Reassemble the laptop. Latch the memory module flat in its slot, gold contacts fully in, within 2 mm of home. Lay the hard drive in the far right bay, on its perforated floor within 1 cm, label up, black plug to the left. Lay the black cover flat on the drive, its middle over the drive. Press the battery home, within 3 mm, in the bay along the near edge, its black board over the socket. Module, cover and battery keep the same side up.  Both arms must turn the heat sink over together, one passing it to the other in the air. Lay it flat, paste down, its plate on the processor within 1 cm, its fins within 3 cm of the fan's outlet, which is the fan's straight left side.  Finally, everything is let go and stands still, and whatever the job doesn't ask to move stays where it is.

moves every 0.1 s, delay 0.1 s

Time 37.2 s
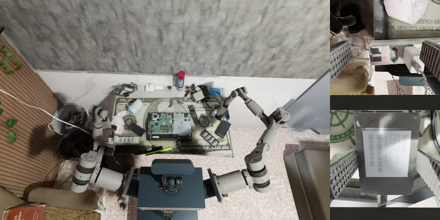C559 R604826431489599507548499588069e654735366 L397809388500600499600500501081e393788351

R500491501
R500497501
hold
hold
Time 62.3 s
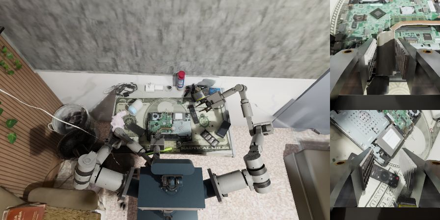C559 R562796429435576499448456573033e638759366 L487823391502566575600499498025e425769368

L501488500
L501489500e500501499
L501489500e500502499
L500494499
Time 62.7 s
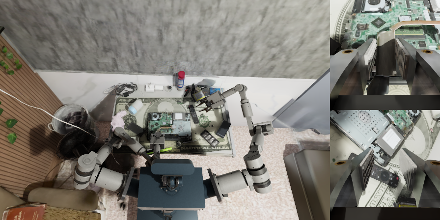C559 R562796429435576499448456573033e638759366 L487818391501566575600500498025e426768369

hold
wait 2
Le500500500
L500499502499498499500e500500500
L500499504497496497500e499501500
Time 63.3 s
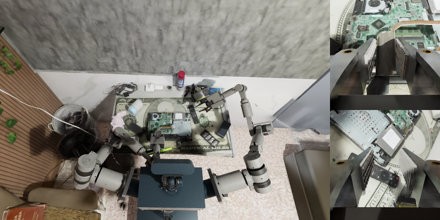C559 R562796429435576499448456573033e638759366 L487817391502566575600499499025e426769369

L501498505495494496500e499501499
L501497506494492495500e500501499
L501497506493490493500e500502499
L500497507491488492500e499502498
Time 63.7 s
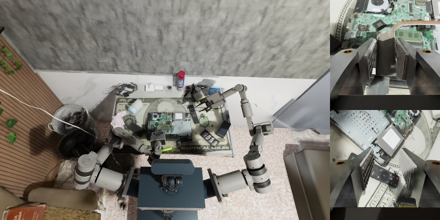C559 R562796429435576499448456573033e638759366 L488816393499572570599493509025e426769368

L501498507489487491500e499503498
L501498506488486490500e499503498
L501498504486486489500e498504498
L503499503484485487500e498504497
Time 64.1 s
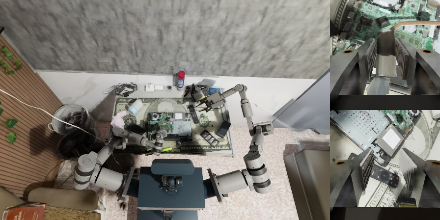C559 R562796429435576499448456573033e638759366 L488815396496583555594484530025e425770368

L504499501483484486500e499505497
L504498499481484486500e499505496
L506497497480484485500e499506496
L509496496479485484500e499506496
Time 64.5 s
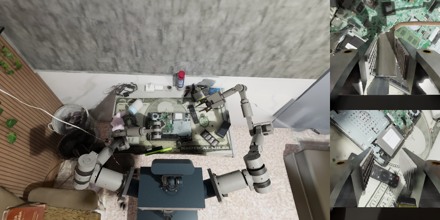C559 R562796429435576499448456573033e638759366 L490814396506596526577479560025e425773366

L510495494478485482500e499507495
L512491493477485481500e499508494
L513489492476486481500e500507494
L515485493476487480500e501508494
